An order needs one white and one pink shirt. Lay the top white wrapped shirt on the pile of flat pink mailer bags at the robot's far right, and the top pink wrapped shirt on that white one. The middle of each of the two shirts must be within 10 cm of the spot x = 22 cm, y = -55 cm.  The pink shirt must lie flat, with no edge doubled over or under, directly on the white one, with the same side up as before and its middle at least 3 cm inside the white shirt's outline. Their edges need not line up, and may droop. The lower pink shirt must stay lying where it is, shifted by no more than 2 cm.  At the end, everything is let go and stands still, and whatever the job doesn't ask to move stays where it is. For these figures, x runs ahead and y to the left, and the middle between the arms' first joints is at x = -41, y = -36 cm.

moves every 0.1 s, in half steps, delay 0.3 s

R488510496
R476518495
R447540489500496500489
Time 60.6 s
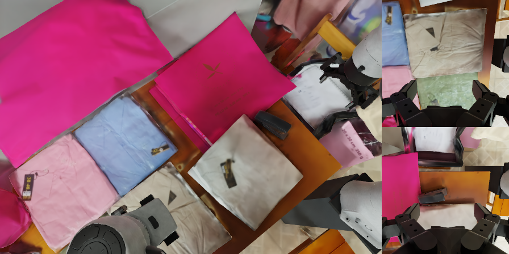C573 R595668320501600497558497418085e662583224 L469668234498600499556501417085e536583137

R426556487500494500489
R408570484502496501482
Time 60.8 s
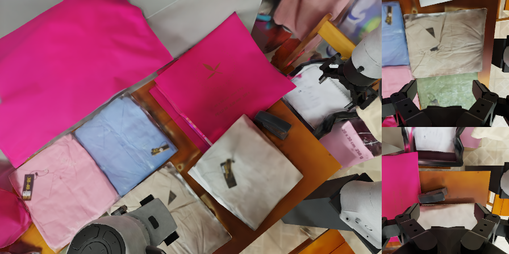C573 R594669319501600497558497419085e662583225 L469668234498600499556501417085e536583137

R406572484502496501490
R404572483502494501482
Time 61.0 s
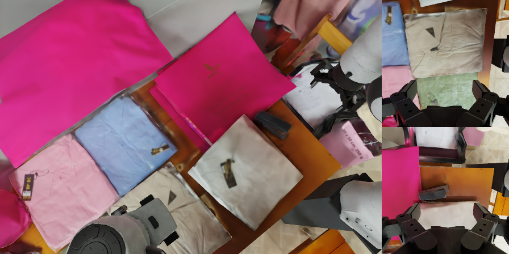C573 R588673318501600497560497420079e659581228 L469668234498600499556501417085e536583137

R402572482500494500490
R401572483500494500482
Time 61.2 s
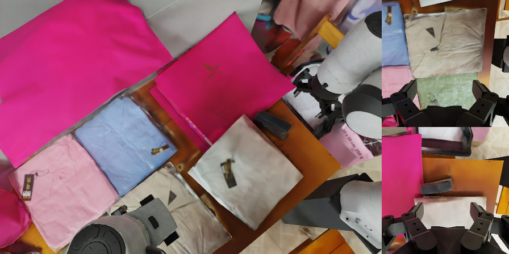C573 R578681316501600498561498421069e655579234 L469668234498600499556501417085e536583137

R402570482500494500490
R404570483502496501481
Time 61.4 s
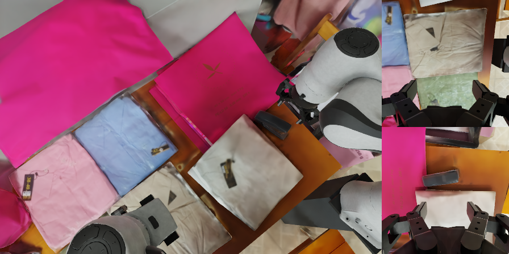C573 R568689314501600498563498422059e648577241 L469668234498600499556501417085e536583137

R406572484503496500490
R418574488503496500486
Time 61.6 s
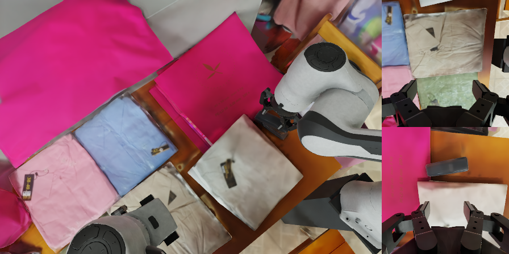C573 R558696312501600498565498424050e639576249 L469668234498600499556501417085e536583137

R427576489500496500495
R446568493
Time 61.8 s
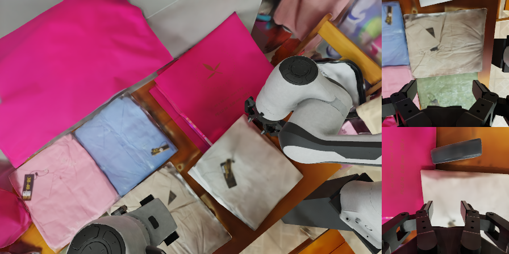C573 R548704309500600499566499425040e631577256 L469668234498600499556501417085e536583137

R455564495500498500500
R471544496
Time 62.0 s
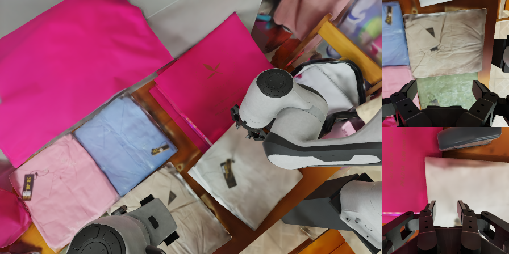C573 R540712308500600499568499426033e622579263 L469668234498600499556501417085e536583137

R481530499
R493510503
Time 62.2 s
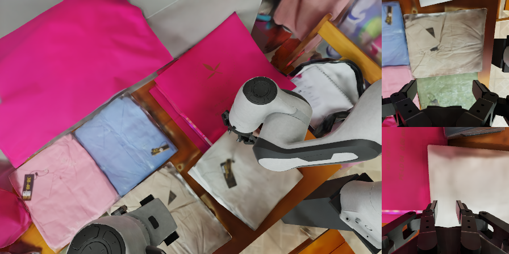C573 R534719307500600499568499427030e616582269 L469668234498600499556501417085e536583137

hold
hold
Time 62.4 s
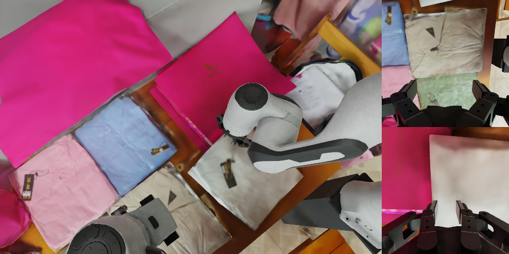C573 R532724306500600499569499427030e612584272 L469668234498600499556501417085e536583137

hold
hold
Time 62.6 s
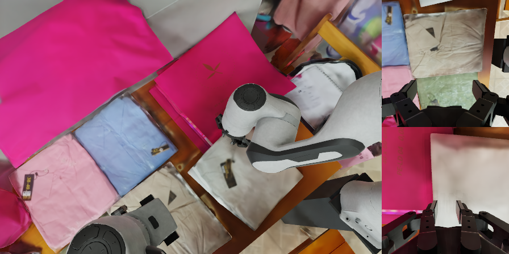C573 R531724306500600499569499427030e611584273 L469668234498600499556501417085e536583137

hold
R500506497502498501500
R501510496
R505512493
R503512495
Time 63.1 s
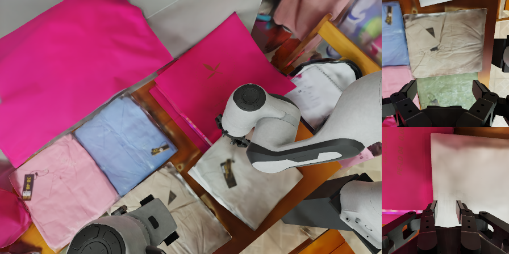C573 R531725306500600499569499428030e611585273 L469668234498600499556501417085e536583137

R502512497
R501512496
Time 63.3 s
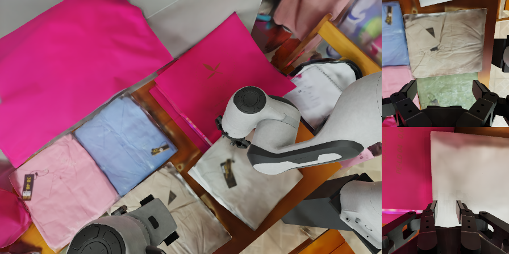C573 R531726306500600500569500428030e611585273 L469668234498600499556501417085e536583137

R501512498
R500512500
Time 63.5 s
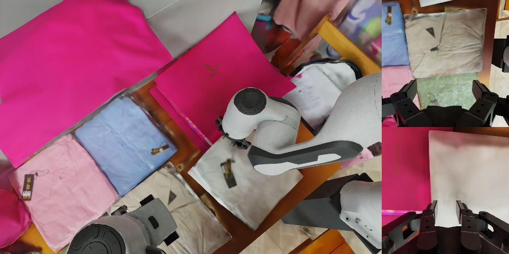C573 R531727305500600500569500428030e610585273 L469668234498600499556501417085e536583137

R500512500
R500512500
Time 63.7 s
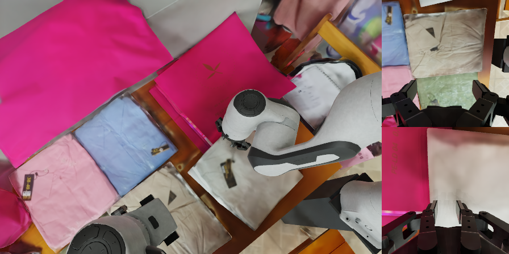C573 R531728305500600500569500428030e609586274 L469668234498600499556501417085e536583137

R500512500
R500510500
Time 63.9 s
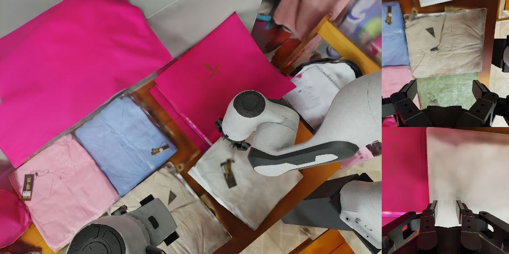C573 R531730305500600500569500428030e609586274 L469668234498600499556501417085e536583137

R499512502
R499512502
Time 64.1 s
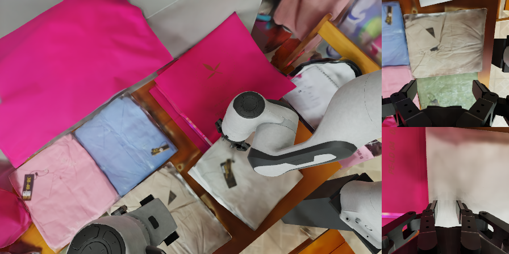C573 R532731305500600500569500428030e608587275 L469668234498600499556501417085e536583137

R500512500
R500514500
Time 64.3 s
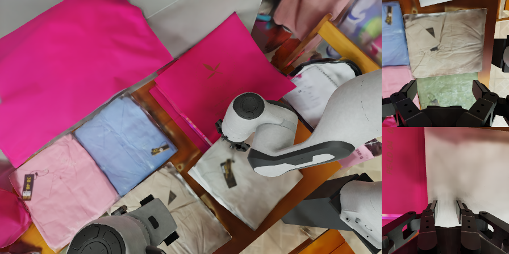C573 R532732305500600500569500428030e607587276 L469668234498600499556501417085e536583137

R500500500
R500500500
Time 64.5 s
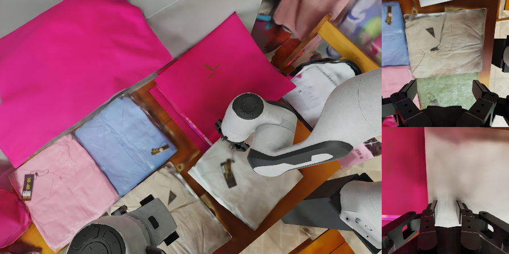C573 R531733305500600500569500428030e607588276 L469668234498600499556501417085e536583137

hold
hold
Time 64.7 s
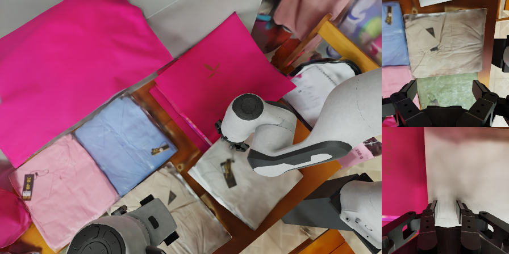C573 R531733305500600500569500428030e606588276 L469668234498600499556501417085e536583137

R501498498500500500470
R501492498500500500470
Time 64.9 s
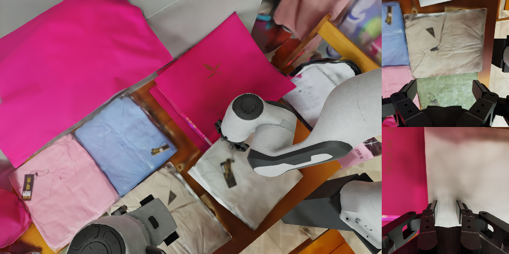C573 R531733305500600500569500428030e606588276 L469668234498600499556501417085e536583137

R501492498500500500472
R503498500498500499481
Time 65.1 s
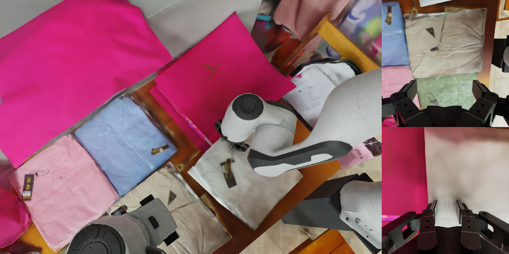C573 R531733305500600500569500428029e606588276 L469668234498600499556501417085e536583137

R502502497498500499490
R501500498500500500490
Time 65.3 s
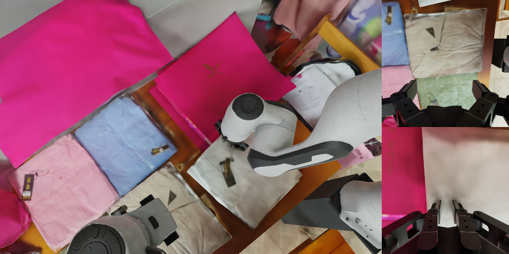C573 R531732305500600501569501428015e607587276 L469668234498600499556501417085e536583137

R501500498500500500490
hold
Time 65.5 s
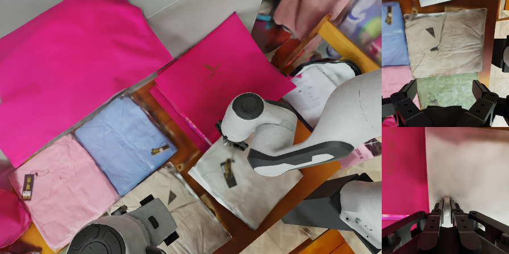C573 R531732305500600500569500428010e607587276 L469668234498600499556501417085e536583137

R500488500
R499476504
R493446513498502499490
R489424522
R483406530500504500490
